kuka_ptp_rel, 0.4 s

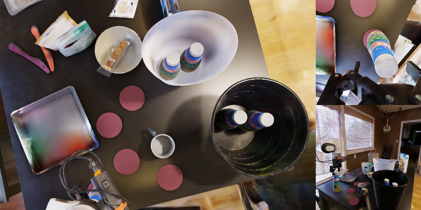R joints -1 -29 25 -163 22 133 -112, 308 137 204, -2 6 -100, -87 -49 -1, 84. Camera 519 -25 1153, 8 -3 -100, -2 -100 3

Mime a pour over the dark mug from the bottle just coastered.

PTP_REL {A1 -0.87, A2 14.33, A3 -12.77, A4 5.58, A5 10.65, A6 -7.05, A7 -20.09}
GRIP(84.6)
